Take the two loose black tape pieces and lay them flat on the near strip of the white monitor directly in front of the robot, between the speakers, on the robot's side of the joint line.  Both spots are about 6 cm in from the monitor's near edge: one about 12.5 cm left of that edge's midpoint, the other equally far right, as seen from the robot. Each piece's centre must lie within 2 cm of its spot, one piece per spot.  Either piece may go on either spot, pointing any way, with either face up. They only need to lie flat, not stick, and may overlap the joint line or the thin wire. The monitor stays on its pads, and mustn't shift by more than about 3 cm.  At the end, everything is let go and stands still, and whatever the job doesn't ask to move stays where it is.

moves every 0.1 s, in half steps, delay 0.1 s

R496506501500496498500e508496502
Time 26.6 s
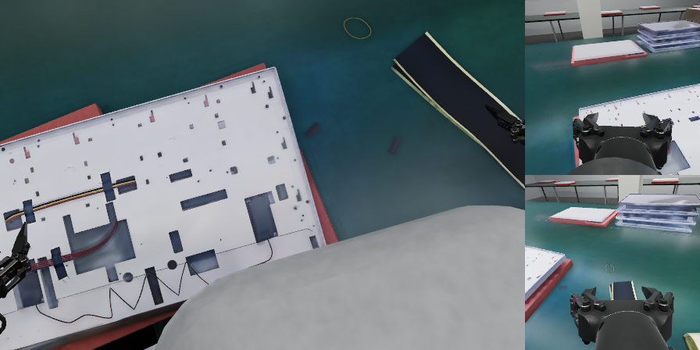C580 R599716324448558563578504562090e603695196 L411712273499556583600500501089e451673133

R480526505501482496500e530486505
R460554504500466492500e556472514
R448582495497456487500e577460521
R439602481495448486500e588448526
R442614461495444488500e593440534
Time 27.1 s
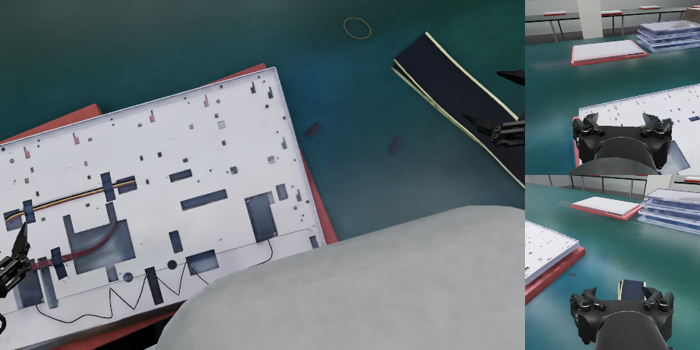C580 R588730324436561546557497582090e614689200 L411712273499556583600500501089e451673133

R453616441492448492500e587436538
R468608430489454493500e575438537
R484586434489464493500e557450535
R495554455493478496500e535466523
R499522479497492497500e516484508
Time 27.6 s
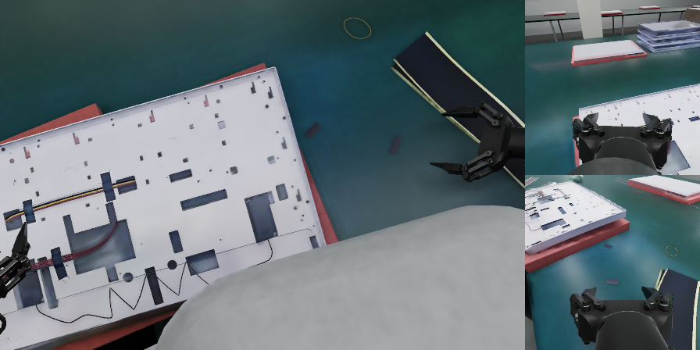C580 R580752310428566519524499597090e630677207 L411712273499556583600500501089e451673133

R502506492
hold
hold
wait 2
R487508503500506500494
R473514508500512500494
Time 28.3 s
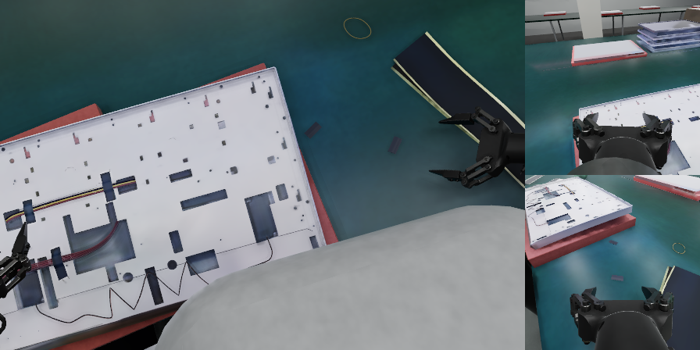C580 R580753310429568519526499597089e630676207 L411712273499556583600500501089e451673133

R462516505500514502488
R460516504500514502488e488506483
R460516504500514502488e486506482
R461518500500512502488
R462520503500512502488
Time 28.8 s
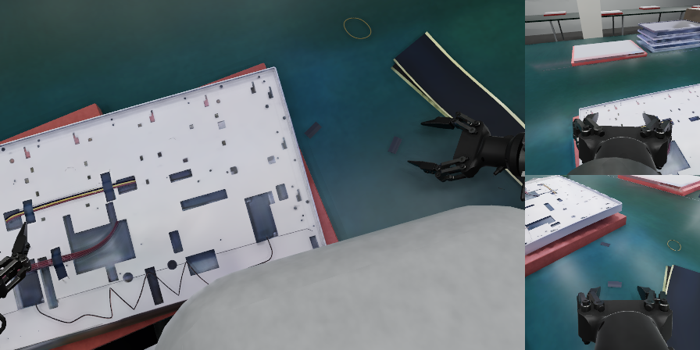C580 R572758312432568528538499593070e627678203 L411712273499556583600500501089e451673133

R462522503500510502488
R472520503501506502488
R481520501500502502488
R492512500500500502488
R498506500500500502491
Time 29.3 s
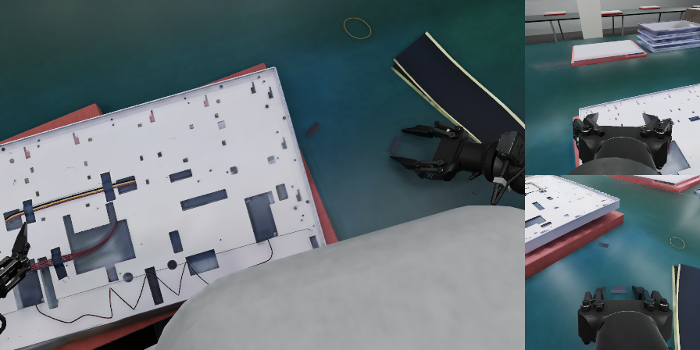C580 R567762313433567531542499591050e623682202 L411712273499556583600500501089e451673133

R500502500500500500495
hold
hold
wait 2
R498508500
R498514500
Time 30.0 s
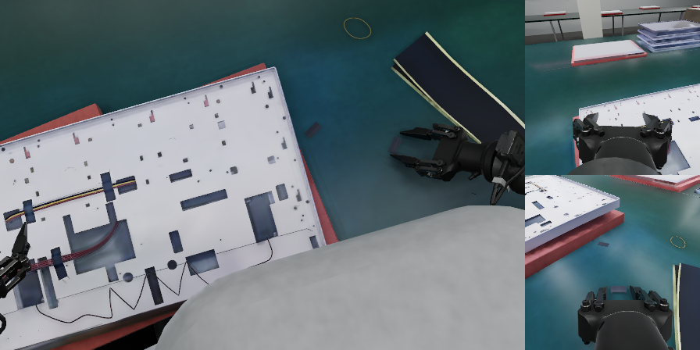C580 R567763313433567531542499591045e623682202 L411712273499556583600500501089e451673133

R500516500
R502512500
R503510497498500500494
R505510495498502500494
R505510495498502500488
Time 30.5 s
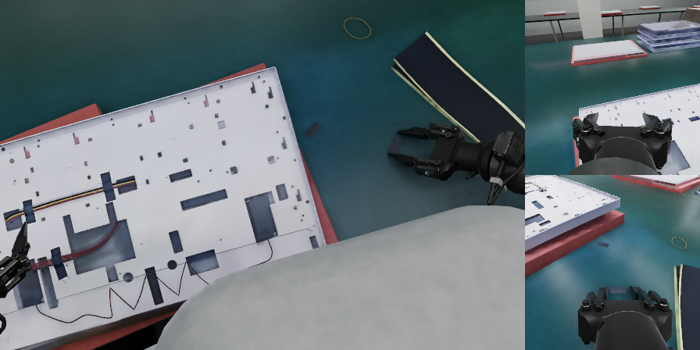C580 R566764313432566532541499591041e623683202 L411712273499556583600500501089e451673133

R507510496498502500488
R507510496499500498488
R507510498499500498488
R509510498499502498488
R509510498499502498488
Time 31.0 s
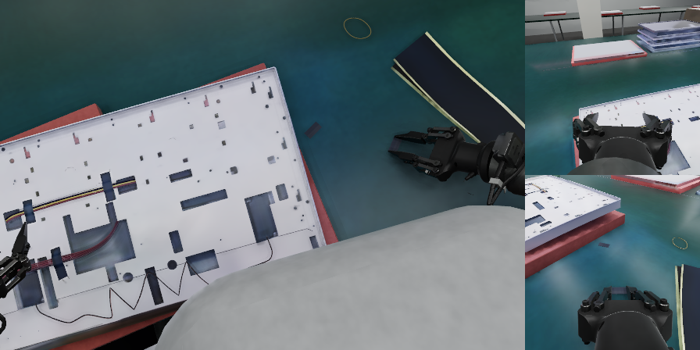C580 R565764313432566532541499591030e623683202 L411712273499556583600500501089e451673133

R509510498499502498494
R509510498499502498494
R509498498499502498494
R509486498499502498504
R503460497
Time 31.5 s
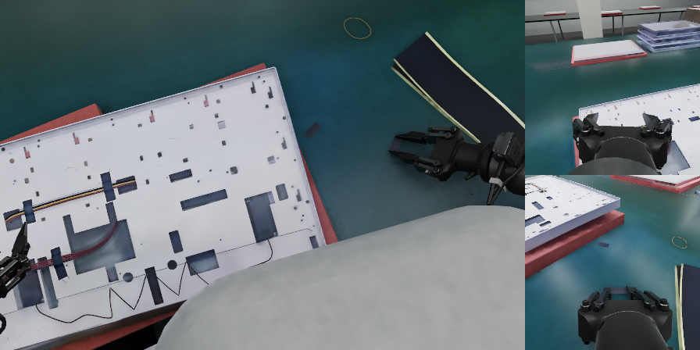C580 R567763313433567532543500590030e623682201 L411712273499556583600500501089e451673133

R493434496
R485422492
R479420484
R474420481
R472420481
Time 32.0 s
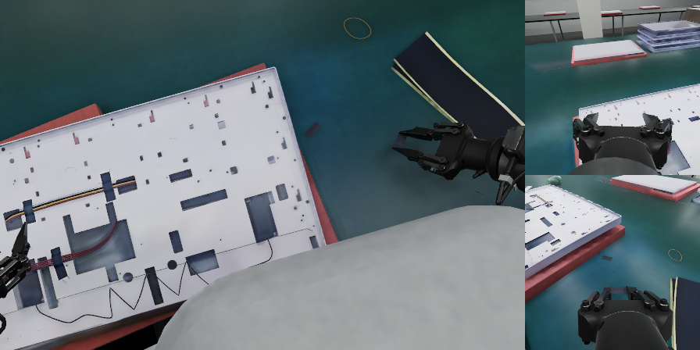C580 R563746310433567532543500590030e624677197 L411712273499556583600500501089e451673133

R482450489
R493480496
R499496498
R499496498
R498496500
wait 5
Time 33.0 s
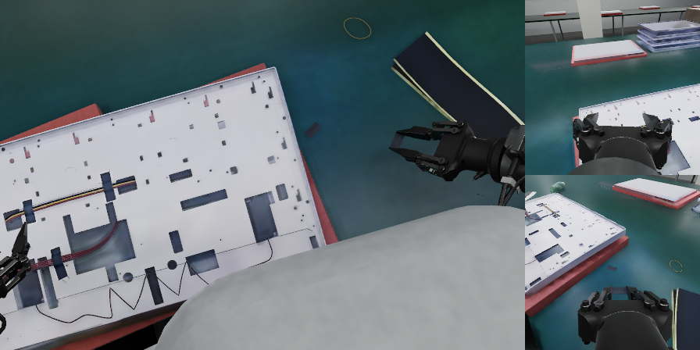C580 R561740309433567532542500591030e626674195 L411712273499556583600500501089e451673133

R502500500e505496503
R510498502501496496500e518484509
R519498505503494488500e534468519
R526494511504492483500e550450529
R524490510505486481500e564434543
R521488514505482479500e572420559
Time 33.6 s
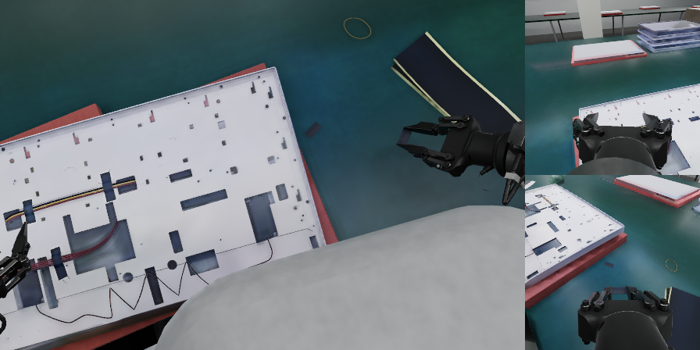C580 R565739311438572531538493592030e633666201 L411712273499556583600500501089e451673133

R511488515507478479500e574408574
R493488513507472479500e570400592
R473492508505468479500e562398613
R448494501504466483500e550400630
R424500489503462486500e534406645
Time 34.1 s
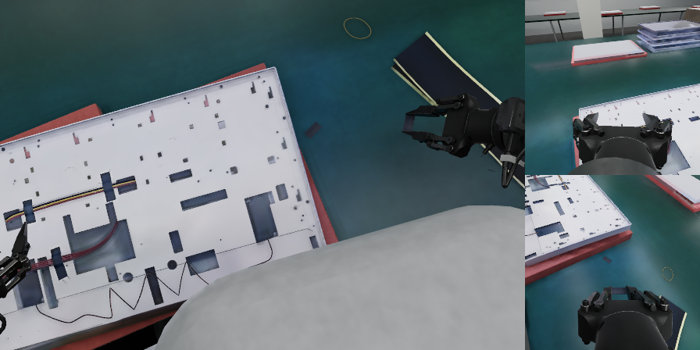C580 R562735316444580524516482597030e647645224 L411712273499556583600500501089e451673133

R402508471502460492500e516416657
R382514454499458496500e497432666
R369520430494458499500e478452670
R359520413493460504500e460470667
R357520394489462510500e446490658
